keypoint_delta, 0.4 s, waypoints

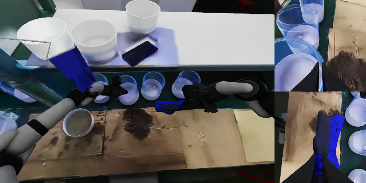R 197 391 155, -50 86 -6, -13 -1 99, 9. L -39 558 302, 87 46 18, 21 -2 -98, 5. Camera 778, 4 87 48, 100 -5 0

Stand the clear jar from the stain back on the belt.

R500500500499500509501500491 L528501541487523496491522487
